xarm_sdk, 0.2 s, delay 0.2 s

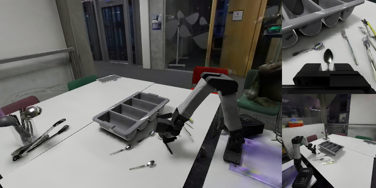R 334 114 13, 57 -45 -69, -61 -79 2, 6. Camera 14 753 646, 55 -73 -41, -81 -58 -5
arm.set_servo_cartesian([333.8, 114.1, 13.0, 178.5, -46.3, -36.4])
arm.set_gripper_position(73)

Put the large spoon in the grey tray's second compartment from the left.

arm.set_servo_cartesian([336.0, 114.7, 60.5, 179.3, -46.3, -36.4])
arm.set_gripper_position(0)
